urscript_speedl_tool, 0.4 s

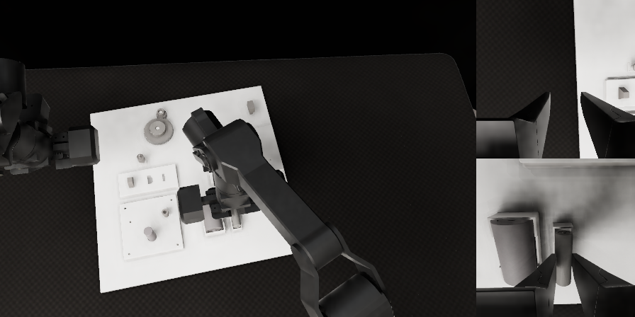R -3 738 239, 1 100 -6, 98 0 20, 11. L -316 654 306, -4 97 26, 99 0 14, 28. Camera 778, 1 90 43, 100 -1 0

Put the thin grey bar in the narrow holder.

speedl(in_tool([0.009, 0.001, 0.005, 0.00, 0.01, 0.00]), a=5) # right
rq_move(254) # right
speedl(in_tool([0.000, 0.000, 0.000, 0.00, 0.00, 0.00]), a=5) # left
rq_move(173) # left
